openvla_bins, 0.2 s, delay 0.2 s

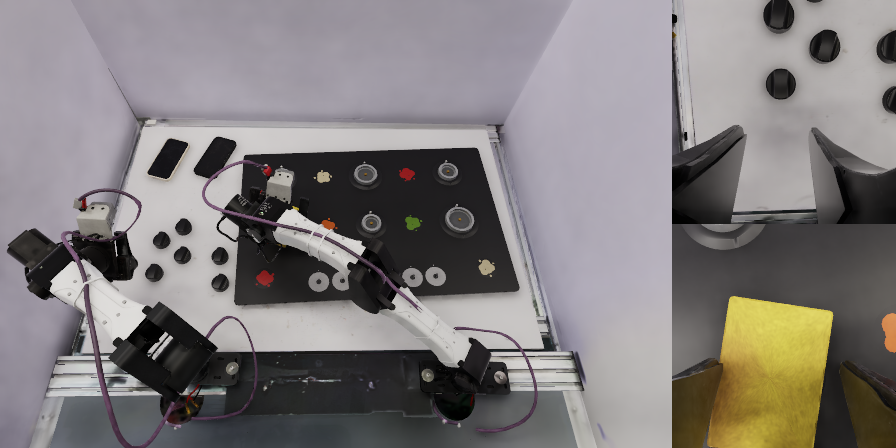R -137 -19 1060, 17 -36 92, 97 21 -10, 86. L -466 80 887, 1 -26 97, 100 2 -1, 46. Camera 992, 2 -50 -87

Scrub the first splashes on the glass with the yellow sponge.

128 129 131 128 129 128 255 128 128 128 128 128 128 137
